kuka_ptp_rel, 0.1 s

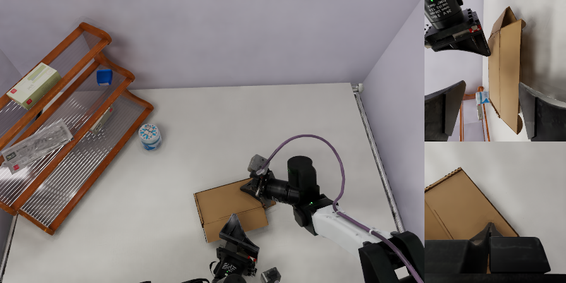R joints 16 97 41 21 -43 -26, 348 -99 69, 39 82 -42, 90 -43 0, 0. L joints -76 113 41 53 -44 66, 234 -66 79, 83 -50 -24, -30 -5 -95, 87. Camera 58 13 918, 46 -3 -89, -4 -100 1

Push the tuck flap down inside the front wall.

L: PTP_REL {A1 0.06, A2 -0.04, A3 -0.07, A4 -0.05, A5 0.09, A6 0.08}
L: GRIP(86.8)
